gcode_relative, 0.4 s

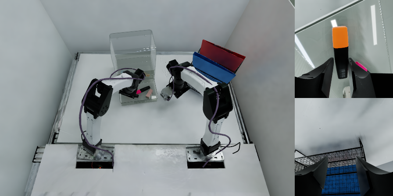R 369 -194 114, 10 -10 -99, 78 62 2, 50. L 368 125 37, 26 33 -91, 95 -24 19, 24. Camera -166 17 965, 48 0 -88, 0 -100 0

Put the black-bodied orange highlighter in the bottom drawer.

T1 G91 G1 X0.0 Y0.0 Z0.0 A0.0 B0.0 C0.0 S50.2
T2 G91 G1 X-0.4 Y0.1 Z-0.2 A0.0 B-0.1 C0.0 S14.8
